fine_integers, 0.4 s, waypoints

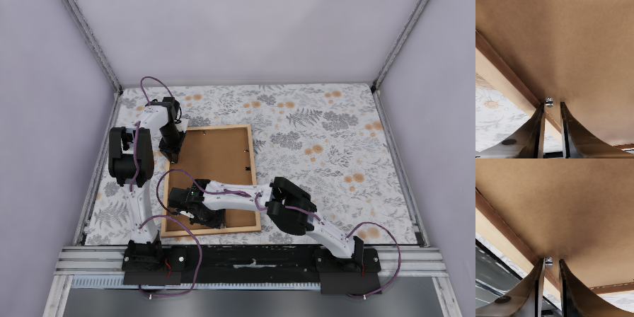R 117 99 21, 2 -3 -100, 97 -25 3, 15. L 366 284 22, -3 -2 -100, -24 -97 2, 15. Camera -158 19 959, 49 2 -87, 1 -100 -2
11661,9869,2132,24500,19048,-24,1537,36631,28426,2233,30997,-3714,-414,1468

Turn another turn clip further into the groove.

11779,8671,5960,24697,19378,-112,1528,38112,27198,6154,31130,-3137,197,1465
